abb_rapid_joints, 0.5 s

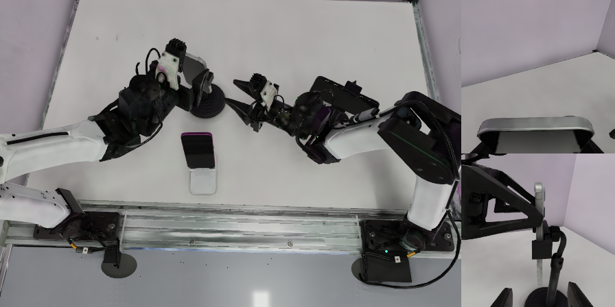R joints 52 113 46 68 -11 -4, 287 26 188, 44 90 1, 89 -44 7, 45. L joints -49 79 39 28 -23 -4, 323 124 237, 88 -44 -20, -45 -89 -3, 71. Camera -143 17 886, 37 2 -93, 3 -100 -1
T_ROB_R: MoveAbsJ [52.3,112.6,46.0,67.8,-11.1,-4.2], vmax, fine, tool0;
T_ROB_R: g_MoveTo 45.2;
T_ROB_L: MoveAbsJ [-49.3,79.3,38.6,27.6,-22.7,-3.8], vmax, fine, tool0;
T_ROB_L: g_MoveTo 71.5;

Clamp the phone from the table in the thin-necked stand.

T_ROB_R: MoveAbsJ [52.2,112.2,45.8,68.0,-11.3,-4.0], vmax, fine, tool0;
T_ROB_R: g_MoveTo 46.3;
T_ROB_L: MoveAbsJ [-49.2,79.2,38.6,26.6,-22.8,-3.4], vmax, fine, tool0;
T_ROB_L: g_MoveTo 95.0;
